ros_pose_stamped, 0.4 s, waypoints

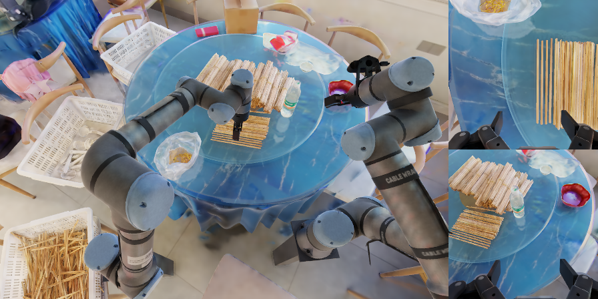R 370 -450 417, 47 2 -88, -2 -100 -3, 88. L 445 -117 188, 0 1 -100, 95 -30 -1, 87. Camera -139 -17 1063, 50 -3 -87, -9 -100 -2
right_pose: {position: {x: 0.3695, y: -0.4504, z: 0.4167}, orientation: {x: -0.970, y: 0.011, z: -0.243, w: 0.011}}
right_gripper: {position: 0.0876}
left_pose: {position: {x: 0.4445, y: -0.1171, z: 0.1883}, orientation: {x: -0.807, y: -0.590, z: 0.000, w: 0.004}}
left_gripper: {position: 0.0869}

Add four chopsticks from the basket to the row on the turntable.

left_pose: {position: {x: 0.4443, y: -0.1171, z: 0.1909}, orientation: {x: -0.807, y: -0.591, z: -0.001, w: 0.003}}
left_gripper: {position: 0.0874}
